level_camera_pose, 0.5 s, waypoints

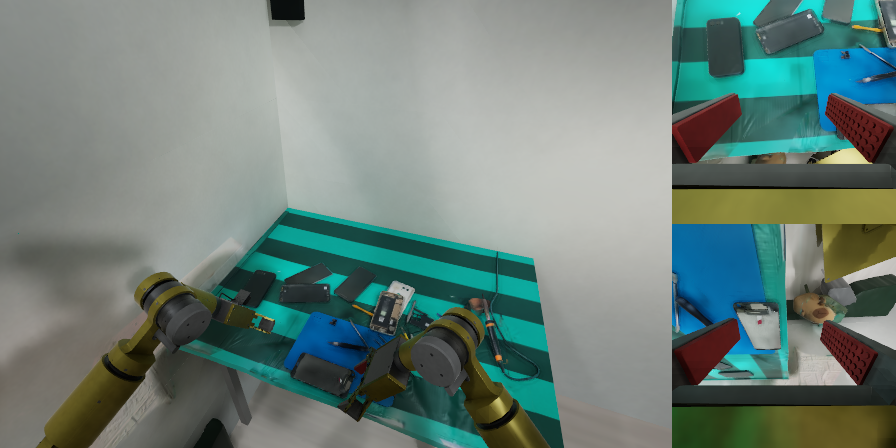R 30 706 363, -45 87 19, -41 -1 -91, 83. L -201 667 518, 23 84 50, 91 -1 -41, 83. Base. Camera 776, 0 58 81, 100 0 0
R507677341455587519459499409083 L450667380523584550591499459083 B500500500

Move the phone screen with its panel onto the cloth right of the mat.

R508677341455587519459499409083 L450667379523584550591499459083 B524494512
